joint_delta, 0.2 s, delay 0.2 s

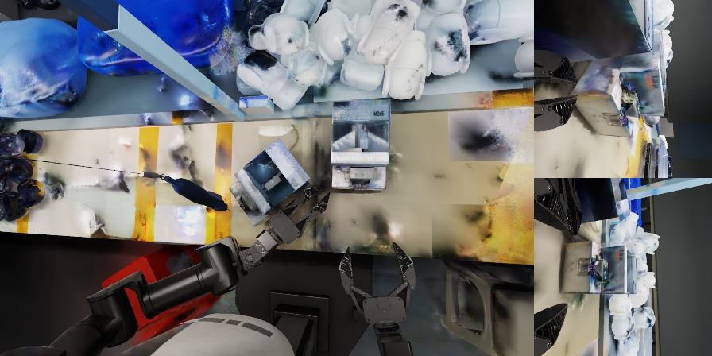R joints 63 -37 10 -113 -15 -40 -16, 217 -250 119, 96 16 -22, 15 -99 -6, 92. L joints -7 23 -68 -88 14 -10 19, 327 -139 31, 67 -70 -22, -73 -68 -5, 15. Camera 309 -210 849, 7 27 -96, 2 -96 -27

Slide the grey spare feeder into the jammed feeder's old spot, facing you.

R500500500500500500500499 L505454539536502507587503
